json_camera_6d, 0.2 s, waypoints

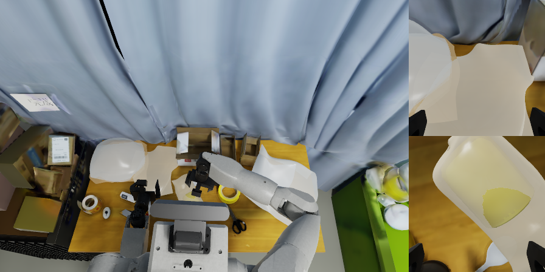R -26 253 1340, -13 69 71, -97 -25 7, 89. L -271 222 1319, 3 -62 79, 100 3 -2, 89. Camera 1398, 1 -50 -87
{"right": {"position": [-0.026, 0.253, 1.340], "rotation": [-0.230, 0.676, -0.700, -0.965, -0.251, 0.074], "gripper": 0.089}, "left": {"position": [-0.271, 0.222, 1.319], "rotation": [0.013, -0.786, -0.618, 0.999, 0.032, -0.019], "gripper": 0.089}}

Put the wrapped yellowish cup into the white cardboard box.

{"right": {"position": [-0.067, 0.232, 1.347], "rotation": [0.254, 0.796, -0.549, -0.967, 0.210, -0.144], "gripper": 0.089}, "left": {"position": [-0.271, 0.222, 1.319], "rotation": [0.013, -0.786, -0.618, 0.999, 0.032, -0.019], "gripper": 0.089}}
